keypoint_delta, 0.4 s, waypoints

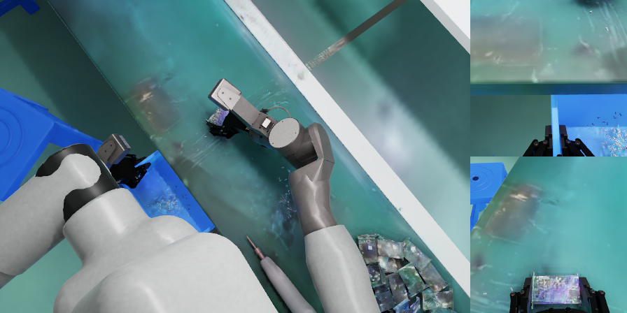R -32 1061 335, -56 70 44, 59 -3 81, 63. L -216 1142 237, 61 67 42, 61 -6 -79, 9. Camera 1081, 0 98 22, 100 0 0

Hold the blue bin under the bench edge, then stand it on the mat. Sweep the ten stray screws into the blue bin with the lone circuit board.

R485504481509502510493503487 L499501500496499507507498493
